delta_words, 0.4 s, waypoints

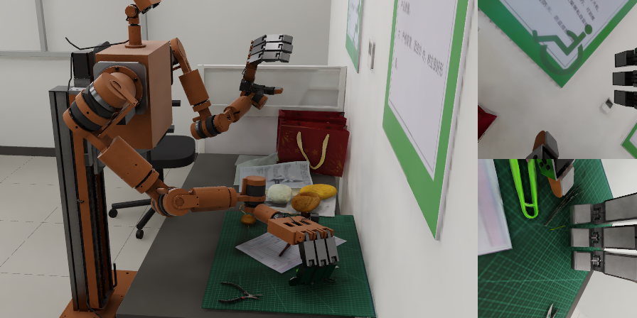R 218 850 1377, 4 100 0, 34 -2 94, 30, tips -136 -56 128, -128 -89 124, -105 -116 122, -85 -144 112. L 168 457 2171, 92 38 -8, 37 -92 -6, 121, tips -131 38 143, -217 178 107, -191 209 105, -162 233 93. Camera 866, 0 34 94, 100 0 0

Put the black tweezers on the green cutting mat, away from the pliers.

R down 9 near 3 tipaway 0 close 1t500499499i500500500m500500499r499500500 L right 1 up 1 away 3 tipaway 0t500500500i501499501m501499501r500500500
